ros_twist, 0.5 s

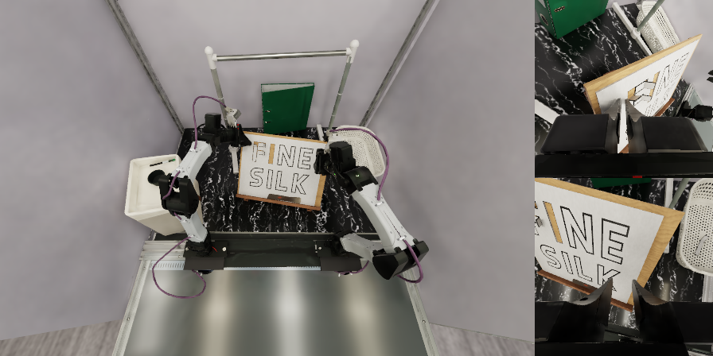R 291 -204 277, 79 18 -59, 16 -98 -8, 29. L 444 106 253, 48 -77 -43, -59 -64 48, 4. Camera -175 0 959, 51 2 -86, 0 -100 -2

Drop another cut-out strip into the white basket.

right_twist: {linear: {x: 0.061, y: 0.213, z: 0.035}, angular: {x: 0.27, y: 0.00, z: 0.07}}
right_gripper: {position: 0.028}
left_twist: {linear: {x: 0.000, y: 0.000, z: 0.000}, angular: {x: 0.00, y: 0.00, z: 0.00}}
left_gripper: {position: 0.004}
